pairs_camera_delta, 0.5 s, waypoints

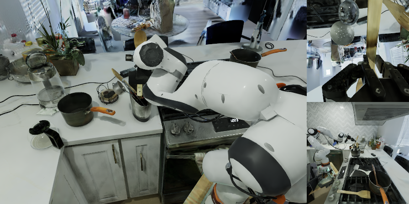R -61 -198 896, -16 -18 97, -99 1 -16, 23. Camera 769, 0 -76 -65

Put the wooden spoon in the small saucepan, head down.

position x=-1 y=+0 z=+11 rotation rx=-1.7 ry=-0.3 rz=-0.6 grip=-23
